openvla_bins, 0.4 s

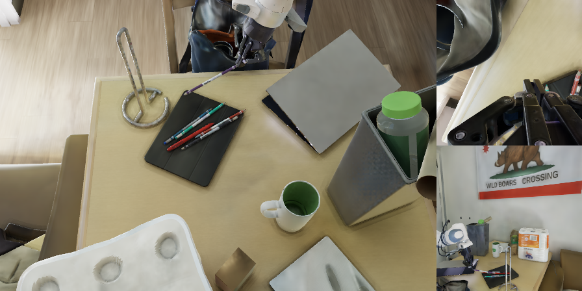R 63 -230 1090, -30 50 81, 50 81 -31, 6. Camera 974, 0 -46 -89

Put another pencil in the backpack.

139 80 127 147 150 152 1
